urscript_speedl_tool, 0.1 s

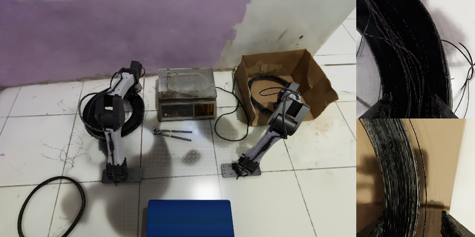R 618 949 525, 43 90 4, 26 -8 -96, 46. L -278 909 647, -29 93 24, 79 9 61, 36. Camera 992, 0 89 46, 100 0 0

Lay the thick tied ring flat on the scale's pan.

speedl(in_tool([-0.014, 0.009, -0.141, -0.05, -0.07, -0.03]), a=5) # right
rq_move(131) # right
speedl(in_tool([0.001, 0.000, -0.148, -0.02, 0.02, -0.02]), a=5) # left
rq_move(155) # left
